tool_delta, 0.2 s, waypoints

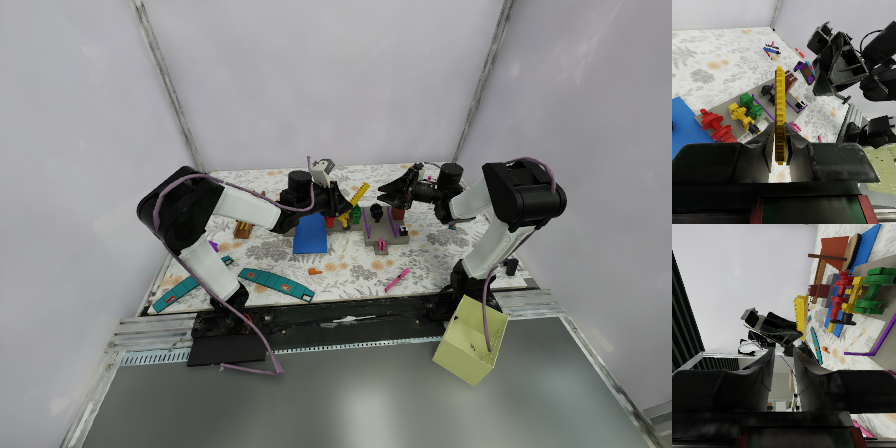R 137 503 672, -94 0 35, 4 99 10, 29. L 32 542 664, 74 20 64, 66 -38 -65, 17. Camera 707, 0 69 73, 100 0 0

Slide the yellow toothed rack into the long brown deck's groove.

R501505519484498517499 L491486489515496528483
